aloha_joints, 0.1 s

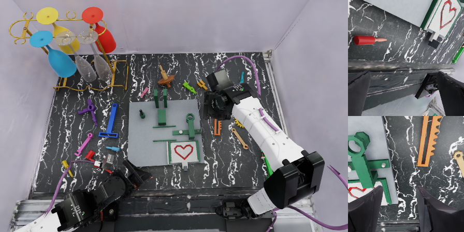R joints 20 103 88 -60 5 24, 345 -176 139, 29 0 -96, -7 -100 -2, 47. L joints -61 37 22 -34 -11 -96, 109 108 94, 49 -46 -74, 44 -60 66, 91. Camera 73 -3 839, 37 -2 -93, -2 -100 1
[-1.066, 0.645, 0.376, -0.592, -0.197, -1.669, 1.00, 0.356, 1.792, 1.540, -1.041, 0.091, 0.428, 0.52]

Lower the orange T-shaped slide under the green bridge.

[-1.066, 0.645, 0.376, -0.592, -0.197, -1.669, 1.00, 0.283, 1.875, 1.625, -0.961, 0.126, 0.341, 0.53]
